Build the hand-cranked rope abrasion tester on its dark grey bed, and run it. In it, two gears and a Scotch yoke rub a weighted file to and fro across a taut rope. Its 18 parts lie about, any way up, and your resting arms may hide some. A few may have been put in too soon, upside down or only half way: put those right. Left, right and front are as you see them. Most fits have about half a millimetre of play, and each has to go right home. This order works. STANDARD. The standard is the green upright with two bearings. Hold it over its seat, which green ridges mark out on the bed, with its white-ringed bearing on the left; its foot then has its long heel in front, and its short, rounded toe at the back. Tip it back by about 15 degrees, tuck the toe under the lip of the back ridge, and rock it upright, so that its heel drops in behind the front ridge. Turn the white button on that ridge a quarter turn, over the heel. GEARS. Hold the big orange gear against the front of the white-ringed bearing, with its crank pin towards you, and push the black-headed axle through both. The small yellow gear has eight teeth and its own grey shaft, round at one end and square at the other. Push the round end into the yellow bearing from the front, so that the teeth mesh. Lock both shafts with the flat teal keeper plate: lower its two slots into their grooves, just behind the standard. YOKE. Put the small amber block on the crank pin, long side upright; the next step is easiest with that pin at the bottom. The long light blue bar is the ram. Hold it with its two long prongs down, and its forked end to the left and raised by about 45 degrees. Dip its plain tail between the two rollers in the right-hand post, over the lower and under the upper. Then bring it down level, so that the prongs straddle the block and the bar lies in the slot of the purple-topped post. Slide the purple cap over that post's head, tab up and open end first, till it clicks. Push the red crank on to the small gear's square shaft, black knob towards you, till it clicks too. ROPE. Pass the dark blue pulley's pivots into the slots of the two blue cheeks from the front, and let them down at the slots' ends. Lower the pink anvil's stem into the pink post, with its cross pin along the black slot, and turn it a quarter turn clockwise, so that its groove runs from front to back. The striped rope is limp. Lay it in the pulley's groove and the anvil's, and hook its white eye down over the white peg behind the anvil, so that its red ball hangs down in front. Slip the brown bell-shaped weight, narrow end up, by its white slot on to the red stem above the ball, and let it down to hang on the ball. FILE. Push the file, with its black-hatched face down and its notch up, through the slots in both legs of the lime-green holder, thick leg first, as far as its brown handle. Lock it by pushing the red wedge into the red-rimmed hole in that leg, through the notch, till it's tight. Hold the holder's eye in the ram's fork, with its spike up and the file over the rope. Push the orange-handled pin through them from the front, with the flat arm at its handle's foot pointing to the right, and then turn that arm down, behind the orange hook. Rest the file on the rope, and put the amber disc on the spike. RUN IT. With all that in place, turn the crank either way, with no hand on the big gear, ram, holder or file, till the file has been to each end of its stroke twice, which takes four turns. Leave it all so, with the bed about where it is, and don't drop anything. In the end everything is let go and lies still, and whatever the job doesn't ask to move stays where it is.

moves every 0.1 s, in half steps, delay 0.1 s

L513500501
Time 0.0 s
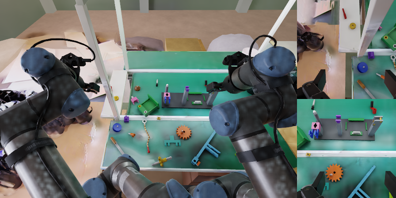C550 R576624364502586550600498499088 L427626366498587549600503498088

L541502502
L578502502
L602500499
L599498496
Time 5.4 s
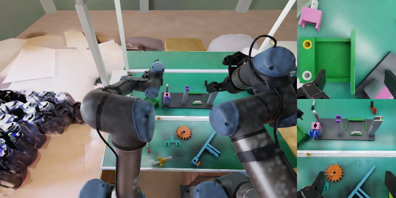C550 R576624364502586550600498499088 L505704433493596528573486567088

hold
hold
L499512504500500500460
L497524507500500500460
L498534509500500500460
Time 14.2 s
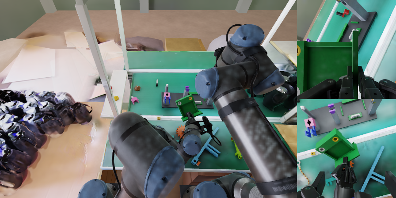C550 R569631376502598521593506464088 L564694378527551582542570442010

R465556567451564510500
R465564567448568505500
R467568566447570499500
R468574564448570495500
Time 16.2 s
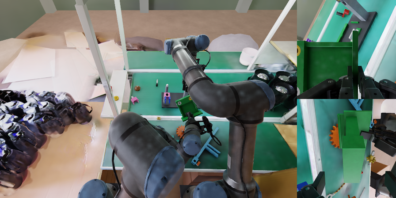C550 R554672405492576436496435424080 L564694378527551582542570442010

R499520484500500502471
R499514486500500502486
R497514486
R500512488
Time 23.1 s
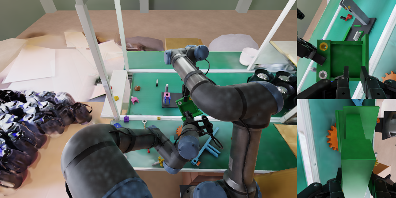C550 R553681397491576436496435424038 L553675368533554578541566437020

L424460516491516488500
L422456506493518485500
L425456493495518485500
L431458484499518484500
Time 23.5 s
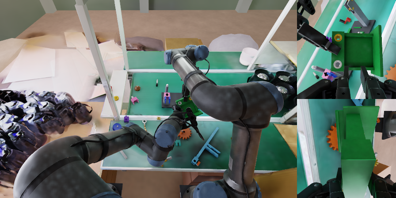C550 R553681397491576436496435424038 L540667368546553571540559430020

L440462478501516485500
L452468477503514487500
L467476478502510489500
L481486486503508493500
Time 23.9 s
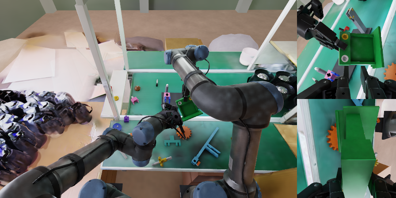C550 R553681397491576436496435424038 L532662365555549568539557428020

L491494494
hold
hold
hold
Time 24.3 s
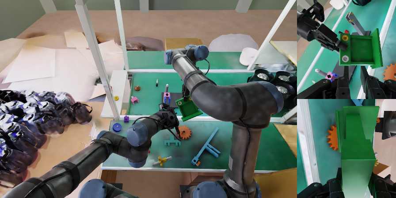C550 R553681397491576436496435424038 L531661364557547567538557427020

hold
R515496505506504507490
R554486515519512525490
R604470529538522543490
R642454534553526550490
R643448529556524543490
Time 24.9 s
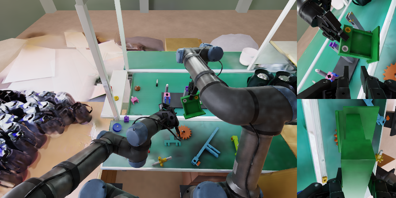C550 R568677402468582453500451413038 L531661364557547567538557427020

R608458516545516527490
R552478505523506514490
R515494501507502503490
hold
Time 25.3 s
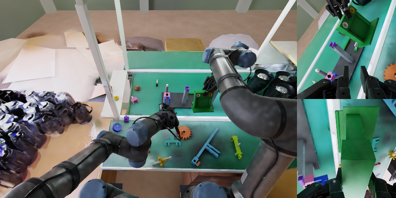C550 R581672404455585472499468405038 L531661364557547567538557427020

hold
hold
R503502516
R509514553502500502490
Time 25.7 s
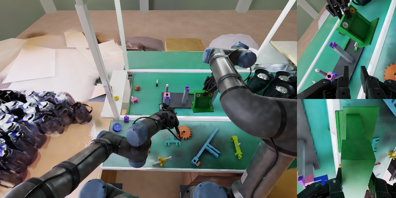C550 R581672404455585472498468405038 L531661364557547567538557427020

R518534605505500503490
R526556646507502505490
R533576669507502505490
R535590666509504504490
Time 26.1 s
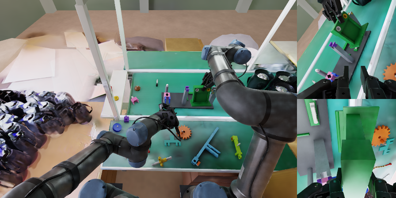C550 R586682431452585476498472404038 L531661364557547567538557427020

R533596648507502505490
R526586613507502503490
R517560572
R509530531
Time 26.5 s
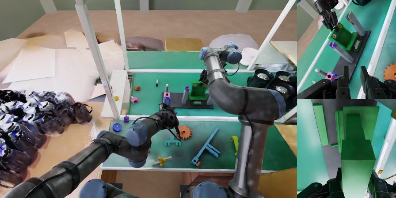C550 R590695449451585480498476403038 L531661364557547567538557427020

R504510509
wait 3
R506506499500502502490
R510510498
R508516500
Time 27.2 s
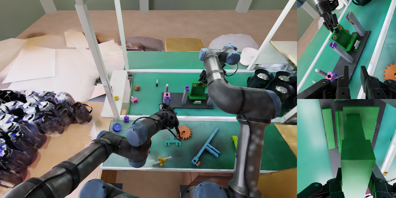C550 R591697450450584481497476403038 L531661364557547567538557427020

R502518502
R500522502
R500522502
R499520504
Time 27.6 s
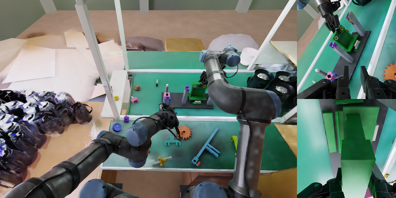C550 R591700451450585481497476403038 L531661364557547567538557427020

R499518506
R500512510502500502490
R499506515
R499500515
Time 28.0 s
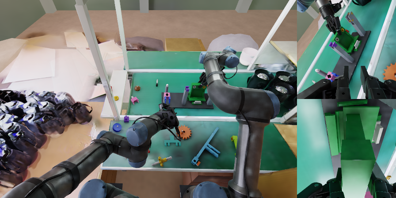C550 R591702452450584481497477403038 L531661364557547567538557427020

R501502504506500499490
R499502494512500500490
R500502488514500499490
R500502490512500500490
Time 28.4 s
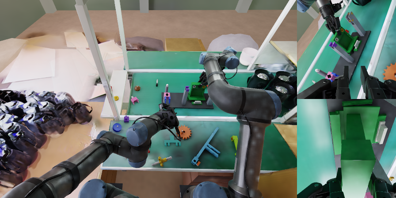C550 R591702452450585486497483402038 L531661364557547567538557427020

R500502492510500500490
R500502492510500500490
R500502492508500500490
R500502492508500498490
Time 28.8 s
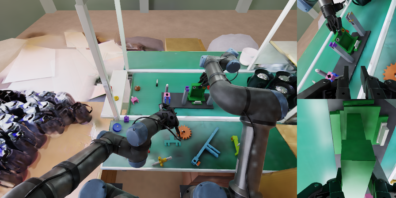C550 R591703451450586492497489401038 L531661364557547567538557427020

R501502494506500499490
R501502494506500499490
R501502494506500499490
R501502494
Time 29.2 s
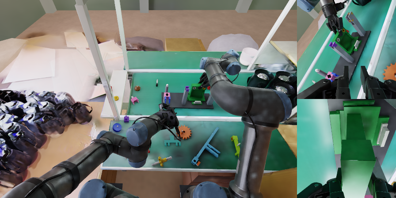C550 R591703450450586495497492400038 L531661364557547567538557427020

R501502496
R501502496504500499490
R501502494
R501502494506500499490
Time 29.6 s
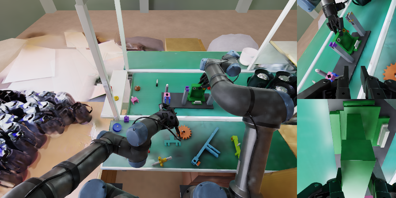C550 R591703449450587497497495400038 L531661364557547567538557427020

R501502494504500499490
R501502494506500501490
R501502494
R501502494506500499490
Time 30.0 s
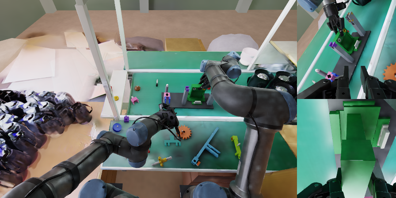C550 R591703448450587500497498400038 L531661364557547567538557427020

R501502496
R501502496
hold
hold
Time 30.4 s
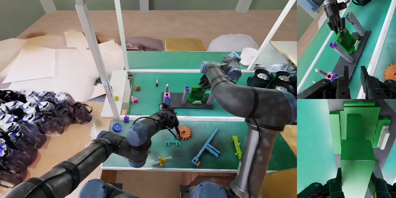C550 R591703448451587501497500400038 L531661364557547567538557427020

R500500500498500500521
R500500500498500500521
R500502500500500500521
R500502500500500500515
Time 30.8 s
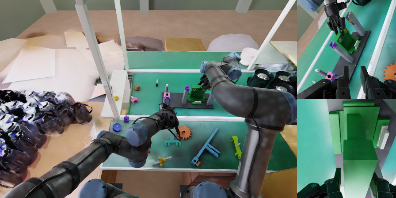C550 R591703448450587501497499400055 L531661364557547567538557427020

hold
R500496500
hold
hold
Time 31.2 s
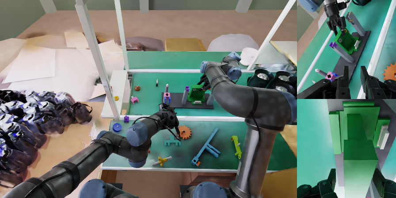C550 R591703448450587501497499400058 L531661364557547567538557427020

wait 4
R510484500
R518468498
R533444499
R539430500
R531444502
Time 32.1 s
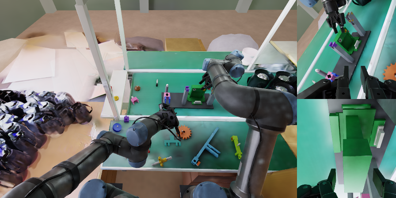C550 R596696447450587500497499400058 L531661364557547567538557427020

R515472501
R500494500
R500494500
R500494500
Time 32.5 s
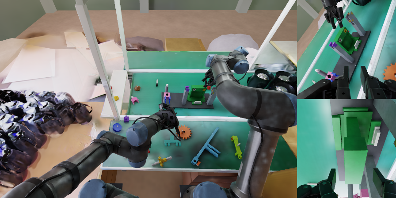C550 R597693447450587501497499400058 L531661364557547567538557427020

hold
hold
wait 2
L496502501496498499500
L485506507486494493500
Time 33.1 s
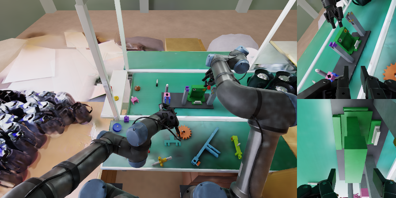C550 R597692447450587501497499400058 L531661364557548567538557427020

L472512514470488482500
L457512519457482470500
L447510519445476460500
L438504517439470452500
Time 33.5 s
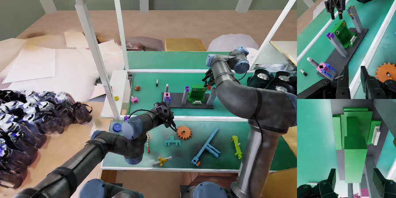C550 R597692447450587501497499400058 L523664367559555559556525421020

L435494514435466444500
L435482512436462440500
L438472509438462437500
L444466508445464440500
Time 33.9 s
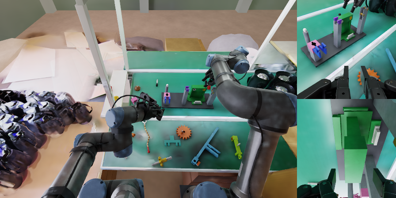C550 R597692447450587501497499400058 L513663369566554552571476434020

L453460508456468444500
L463464508468474456500
L477474507480484472500
L490488502491494488500
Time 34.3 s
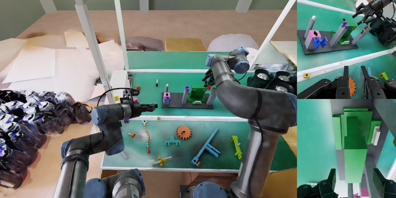C550 R597692447450587501497499400058 L505657370572546552568442455020

L498494500
hold
hold
hold
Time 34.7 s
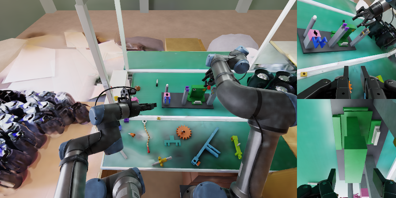C550 R597693447451587501497499400058 L505656370573545552568441456020

R498502498501500496500
R488510490501500487500
R477516480503498473500
R470520472506498460500
R468520464510498449500
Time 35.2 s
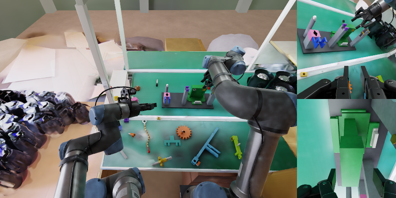C550 R594695444463593502498501400058 L505656370573545552568441456020

R469514459517502443500
R474504454522506440500
R480492451529510443500
R487482450532512448500
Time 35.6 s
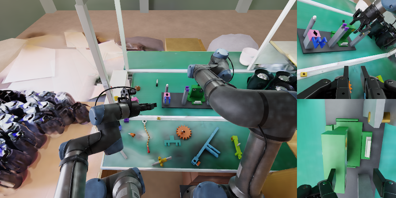C550 R589696435503598517498517402058 L505656370573545552568441456020

R494474450534512456500
R498470453531512463500
R500472461527510472500
R501480475517508484500
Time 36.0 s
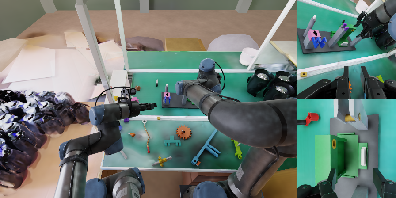C550 R588691427526590534498536407058 L505656370573545552568441456020

R500492490509504494500
hold
hold
hold
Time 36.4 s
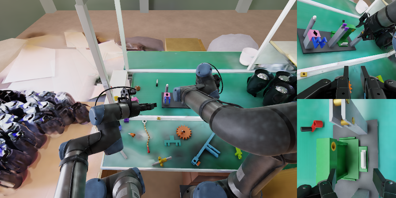C550 R588690426528589536497538408058 L505656370573545552568441456020

hold
R501528504
R501592506
R500648502
R501642494
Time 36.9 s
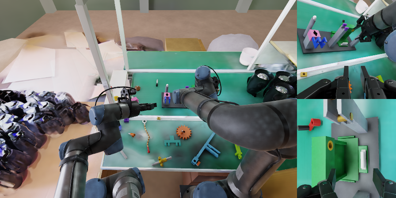C550 R588703427528589536497538408058 L505656370573545552568441456020

R501576494
R502524498
hold
hold
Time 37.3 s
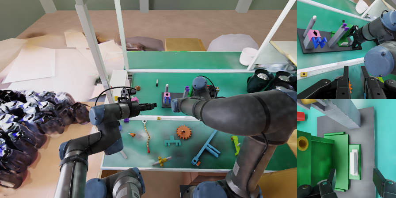C550 R588713426528589536497538408058 L505656370573545552568441456020

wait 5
R503510504498500500464
R506522507498500500464
R508528511498500500464
R508528511500500500480
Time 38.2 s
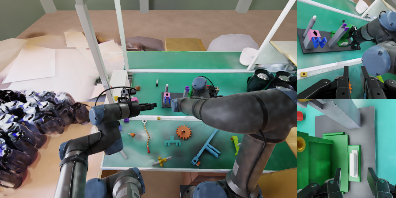C550 R589716427528589535497537407028 L505656370573545552568441456020

R509528512500500500494
R506528511
R508528511500502500494
R508526509500502500494
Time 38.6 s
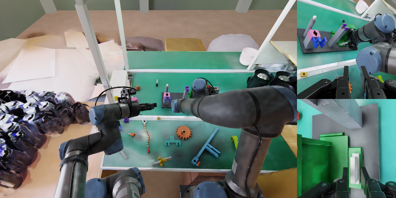C550 R591722430528589535496537407019 L505656370573545552568441456020

R506520507500502500494
R503510504499514506500
R500502502500528512500
R500502500500540518500
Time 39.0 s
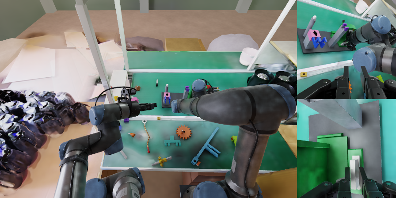C550 R592723430528590533488537408016 L505656370573545552568441456020

R500504498500540518500
R500504498498540519500
R500504500498540519500
R500504500498540519500
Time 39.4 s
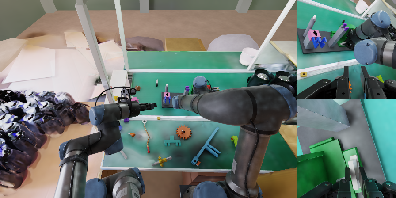C550 R592724431524594525461533414016 L505656370573545552568441456020

R500504498500540520500
R500502498500540520500
R500502498500538520500
R500504500500538518500
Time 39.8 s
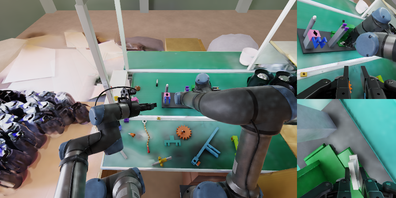C550 R592724431518596520437527427016 L505656370573545552568441456020

R500504498500538518500
R500502498500540518500
R500500498502540520500
R500502500504540518495
